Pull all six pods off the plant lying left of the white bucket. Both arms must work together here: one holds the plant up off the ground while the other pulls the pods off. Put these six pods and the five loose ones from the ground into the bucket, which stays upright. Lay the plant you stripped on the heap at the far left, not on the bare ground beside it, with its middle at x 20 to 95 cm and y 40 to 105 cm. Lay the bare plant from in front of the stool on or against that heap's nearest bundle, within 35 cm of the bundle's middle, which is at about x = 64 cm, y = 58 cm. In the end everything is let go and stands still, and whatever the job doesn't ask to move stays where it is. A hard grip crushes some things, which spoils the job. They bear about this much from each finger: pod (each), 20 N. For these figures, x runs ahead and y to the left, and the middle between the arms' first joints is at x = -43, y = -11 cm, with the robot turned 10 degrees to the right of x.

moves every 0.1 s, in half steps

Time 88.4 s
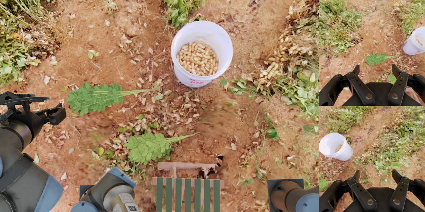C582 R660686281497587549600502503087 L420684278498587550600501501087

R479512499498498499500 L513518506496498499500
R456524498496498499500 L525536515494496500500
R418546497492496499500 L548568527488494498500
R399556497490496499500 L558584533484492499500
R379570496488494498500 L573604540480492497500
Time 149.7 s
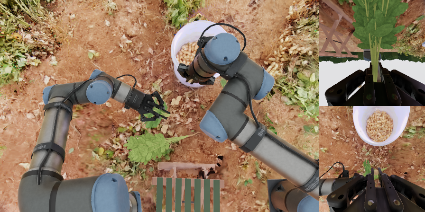C582 R534722307489599500592510463013 L514745275587526458544500590019

R564574628500500487500
R564574628500500487500
R557590617501500485500
R552604607501500485500
R538630581499500489500
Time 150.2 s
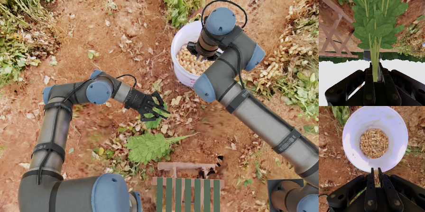C582 R547742334500600500593500463013 L514745275587526458544500590019

R530640561
R515656531
R510658514
R503662503
R504660501
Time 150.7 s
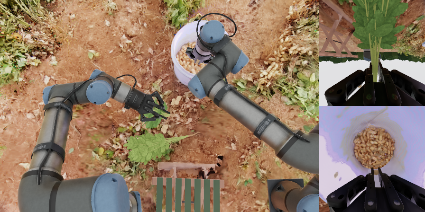C582 R550777340501600500593499463013 L514745275587526458544500590019

R502652501
R502642501
R502608501
R502582501
R502540501
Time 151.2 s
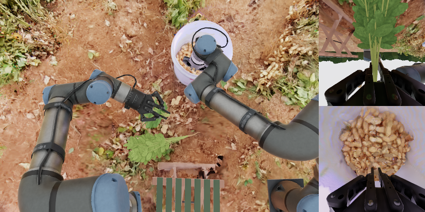C582 R550803340501600500593499463013 L514745275587526458544500590019

R502520501
hold
hold
R502498501500500500513
R502496501500500500513
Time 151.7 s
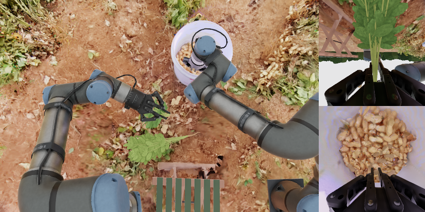C582 R550804340501600500593499463020 L514745275587526458544500590019

R502468501500500500512
R500442500
R499398502
R499374502
R497348503
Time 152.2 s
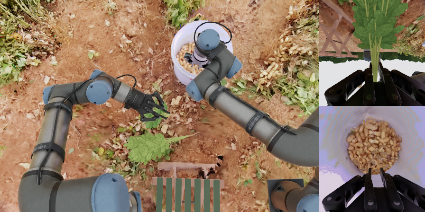C582 R551786339501600499593499463026 L514745275587526458544500590019

R499344504
R497338501
R499340497
R490342480
R481348464
